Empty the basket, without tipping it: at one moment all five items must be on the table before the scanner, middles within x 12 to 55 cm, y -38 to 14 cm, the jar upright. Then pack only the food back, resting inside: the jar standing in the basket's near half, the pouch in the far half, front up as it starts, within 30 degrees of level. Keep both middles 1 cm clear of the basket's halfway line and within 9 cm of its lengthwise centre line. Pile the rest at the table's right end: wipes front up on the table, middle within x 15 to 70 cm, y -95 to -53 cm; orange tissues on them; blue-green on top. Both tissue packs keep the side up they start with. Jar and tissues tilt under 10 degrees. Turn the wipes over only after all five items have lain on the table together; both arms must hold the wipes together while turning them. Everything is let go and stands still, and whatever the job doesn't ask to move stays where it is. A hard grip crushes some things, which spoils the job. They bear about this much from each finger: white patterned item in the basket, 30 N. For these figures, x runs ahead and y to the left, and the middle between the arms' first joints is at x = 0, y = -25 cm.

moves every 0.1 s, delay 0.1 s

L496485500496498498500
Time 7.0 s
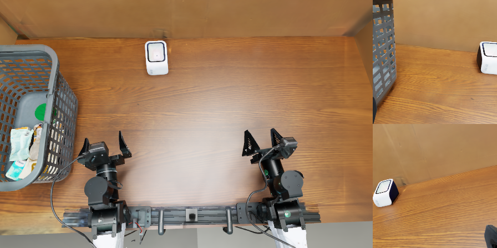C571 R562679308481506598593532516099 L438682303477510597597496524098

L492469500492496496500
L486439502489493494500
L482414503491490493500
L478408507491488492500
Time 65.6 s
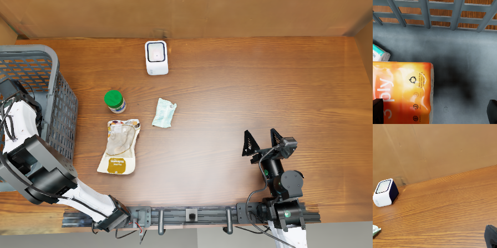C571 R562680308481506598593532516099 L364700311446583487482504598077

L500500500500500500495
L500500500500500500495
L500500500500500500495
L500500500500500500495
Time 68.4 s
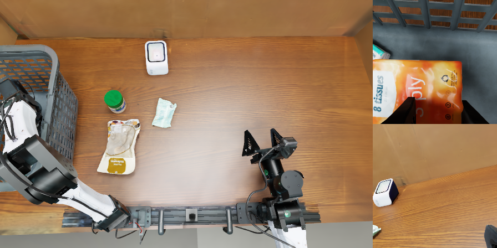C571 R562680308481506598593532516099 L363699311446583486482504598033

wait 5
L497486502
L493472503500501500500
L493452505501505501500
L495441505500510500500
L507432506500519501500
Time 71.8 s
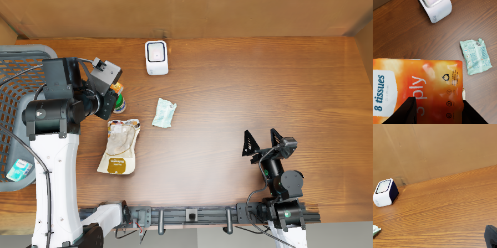C571 R562680308481506598593532516099 L457653324521581555583515446032

L563554497492540498500
L564562496490540498500
L564565494490540498500
L563566491490539498500
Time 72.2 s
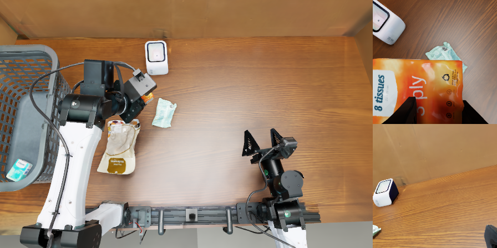C571 R562680308481506598593532516099 L477667325538583541555515418032

L562567488491539498500
R495498501497495497500 L561569485491539498500
R489496502494489494500 L560571483491539499500
R483492503494484491500 L559576481491539499500
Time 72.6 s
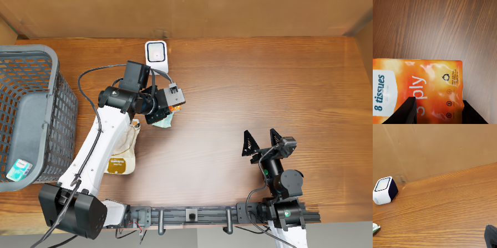C571 R562682309479513597594532516099 L494682325548584524524514404032

R478486502496480490500 L557579479491538499500
R476488501497477490500 L544582478490532499500
R477491501498476490500 L533581479491525498500
R477495502499474489500 L517570481492516498500
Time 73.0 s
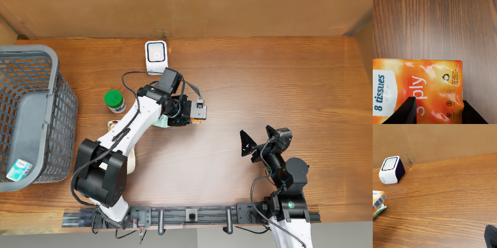C571 R557682310465524590592526529099 L510703325552585507491513401032

R476497502499473489500 L507561479491510499500
R475501503500469489500 L501549479490506499500
R475505503501466489500 L500543480490505498500
R475511504502463489500 L500534479490504499500
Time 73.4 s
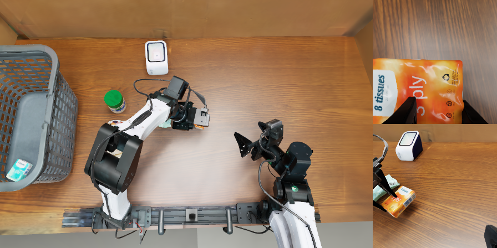C571 R552688312446537576584522549099 L512715325552585504485514402032

R474514505503461489500 L499528479489503499500
R475516506505459490495 L498523475490503499515
R476518508507459492495 L498522472490502498515
R478520510510459494495 L497522468490502499525
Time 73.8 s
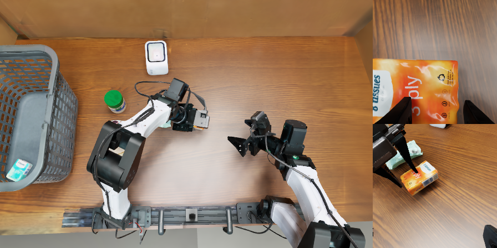C571 R545699314427550547563523574095 L512718323552585503484513402046

R480522513511460496500 L498517468491502498518
R472522513513466498500 L498511470492502498526
R465521514515472500500 L498507471493502497518
R472510508511483501500 L498505472494501497525
